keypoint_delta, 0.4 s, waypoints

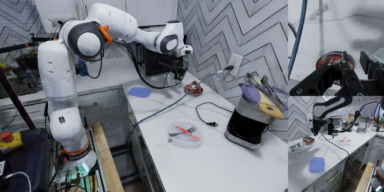R 215 436 821, 20 98 10, -62 4 79, 27. Camera 589, -1 57 82, 100 2 0

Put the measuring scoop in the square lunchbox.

R517512561490503525480500502
